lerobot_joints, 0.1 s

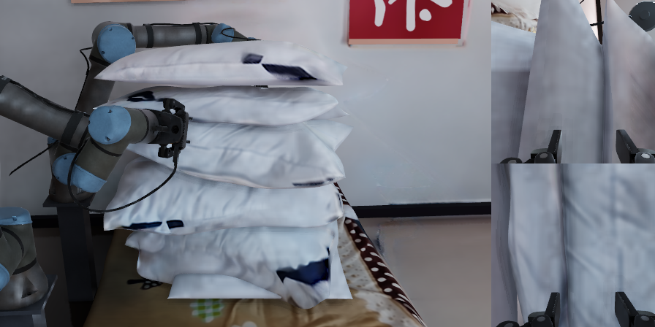R joints -91 -78 -129 -6 147 59, 440 -233 551, 49 81 -31, -13 -29 -95, 53. L joints -71 -114 -67 -120 26 40, 681 143 541, 9 -93 -35, -8 -36 93, 52. Camera 487 -1535 950, 7 93 -35, 100 -8 0
{"right_j1.pos": -91.3, "right_j2.pos": -77.7, "right_j3.pos": -129.2, "right_j4.pos": -6.5, "right_j5.pos": 147.2, "right_j6.pos": 58.9, "right_grip.pos": 61, "left_j1.pos": -71.3, "left_j2.pos": -114.3, "left_j3.pos": -67.3, "left_j4.pos": -120.1, "left_j5.pos": 25.8, "left_j6.pos": 40.4, "left_grip.pos": 60}

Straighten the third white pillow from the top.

{"right_j1.pos": -93.1, "right_j2.pos": -80.4, "right_j3.pos": -127.5, "right_j4.pos": -10.0, "right_j5.pos": 149.9, "right_j6.pos": 55.5, "right_grip.pos": 60, "left_j1.pos": -70.4, "left_j2.pos": -114.7, "left_j3.pos": -66.7, "left_j4.pos": -124.0, "left_j5.pos": 26.8, "left_j6.pos": 44.8, "left_grip.pos": 60}
